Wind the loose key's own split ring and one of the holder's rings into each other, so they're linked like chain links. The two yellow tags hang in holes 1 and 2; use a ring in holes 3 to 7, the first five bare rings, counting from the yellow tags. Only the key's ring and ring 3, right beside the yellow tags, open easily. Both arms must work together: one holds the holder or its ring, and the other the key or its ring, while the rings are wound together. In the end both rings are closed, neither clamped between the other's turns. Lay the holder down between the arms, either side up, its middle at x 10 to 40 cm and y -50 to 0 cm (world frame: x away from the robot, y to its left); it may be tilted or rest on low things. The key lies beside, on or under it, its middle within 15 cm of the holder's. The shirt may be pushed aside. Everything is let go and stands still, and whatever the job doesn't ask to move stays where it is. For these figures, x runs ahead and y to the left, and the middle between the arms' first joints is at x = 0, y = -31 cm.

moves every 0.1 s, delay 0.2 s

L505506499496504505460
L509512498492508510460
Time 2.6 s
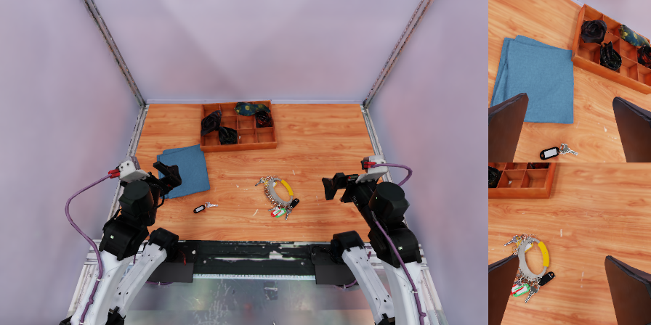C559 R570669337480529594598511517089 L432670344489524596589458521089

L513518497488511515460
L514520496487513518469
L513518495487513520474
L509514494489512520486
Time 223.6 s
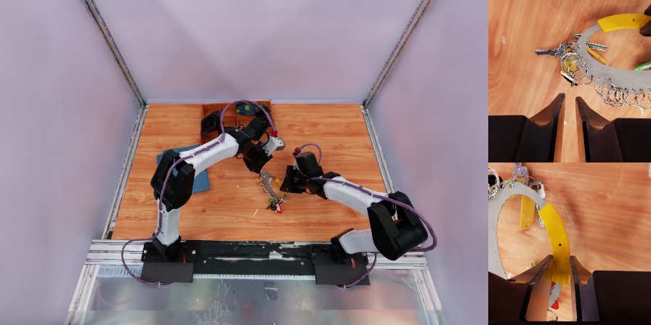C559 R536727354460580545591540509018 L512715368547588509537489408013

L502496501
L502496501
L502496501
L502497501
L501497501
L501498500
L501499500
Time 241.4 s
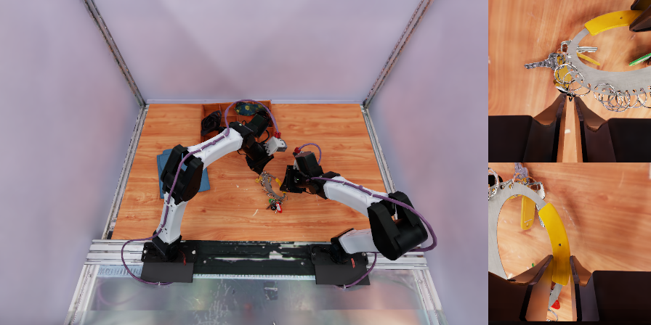C559 R536727354460580545591540509018 L515717368550586494522480405010

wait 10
L500500500500501500490
L500500500500501500490
L500500500500501500495
hold
hold
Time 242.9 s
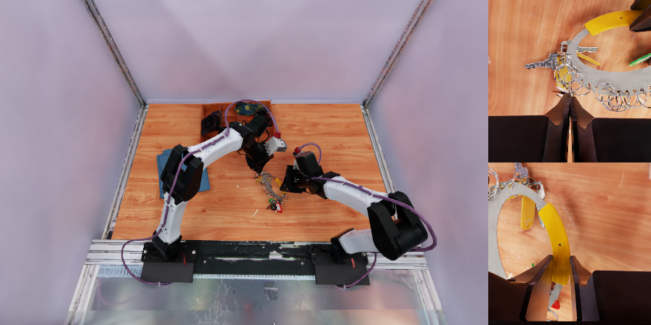C559 R536727354460580545591540509018 L515717368551586494522480405002

hold
hold
hold
hold
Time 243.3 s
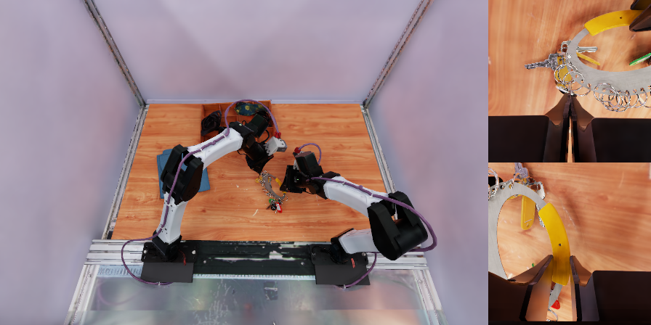C559 R536727354460580545591540509018 L515717368551586494522480404002

hold
L500499499501498495499
R500501499500500501490 L500499499502497490499
L500499499503496486499
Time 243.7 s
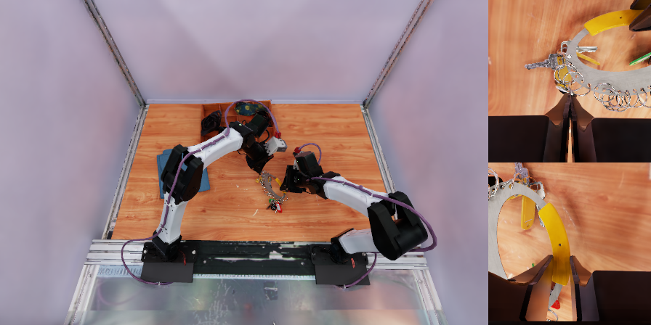C559 R536727355460580545591541509018 L515717368550586493521480404002

R498498500501500503490 L499495500504495483499
R496497501501500504490 L499491502504494482499
R496497500501500504490 L500490502505494481499
R496497500501500505490 L502489502505494481499
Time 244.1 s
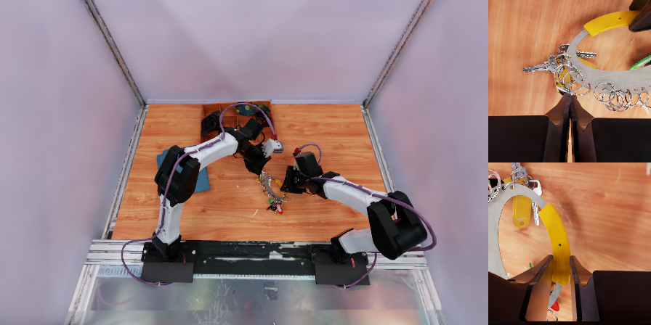C559 R537727354461581545591540509018 L514719367559580495520479404002

R496497499500500505490 L503488502505494480499
R496497500500501505490 L504487503505494479499
R496496500500501504490 L504487503505494479499
R496496500500500504490 L504487503504495484499
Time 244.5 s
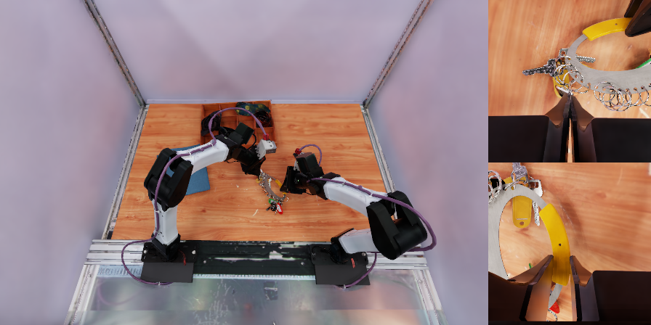C559 R537728354459580545591542508018 L513720367571571500521479405002

R497496501 L505488503503497489499
R498496501 L504488502503498493499
R497497500 L503489500502498494499
R496498498 L501491498501498495499
